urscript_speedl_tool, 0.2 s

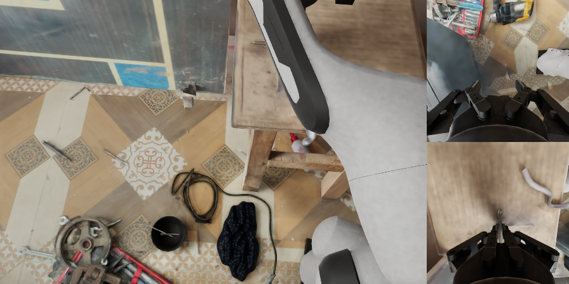R 134 508 433, 1 100 -3, -11 -2 -99, 9. L -129 731 -424, -4 100 -1, 96 3 -27, 85. Camera 1057, 0 92 40, 100 0 0

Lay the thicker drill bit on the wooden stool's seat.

speedl(in_tool([-0.001, 0.002, -0.003, -0.01, 0.02, -0.01]), a=5) # right
rq_move(255) # right
speedl(in_tool([0.000, 0.000, 0.000, 0.00, 0.00, 0.00]), a=5) # left
rq_move(0) # left
